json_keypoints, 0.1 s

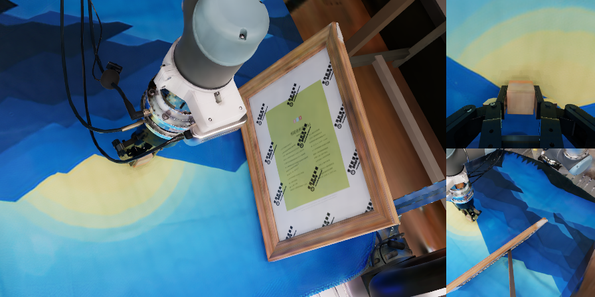R 568 -85 26, 0 0 -100, 12 -99 0, 30. Camera 797 -377 758, -23 51 -83, 39 83 40
{"arm": {"points": [568.0, -85.3, 146.2, 564.5, -60.2, 26.2, 570.6, -110.2, 26.2]}}

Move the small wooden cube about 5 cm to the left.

{"arm": {"points": [567.9, -65.7, 159.4, 566.2, -55.7, 39.5, 568.6, -75.5, 39.4]}}
